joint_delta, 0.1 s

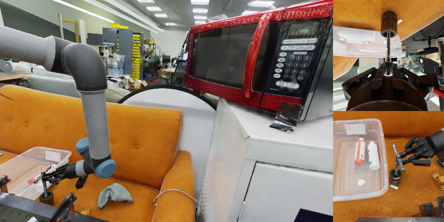R joints -212 14 74 -108 -53 15, 391 90 178, -31 91 -29, -95 -31 4, 16. Camera -121 -559 788, 93 17 -34, 21 -98 8

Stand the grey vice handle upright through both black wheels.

R499511486503498499484
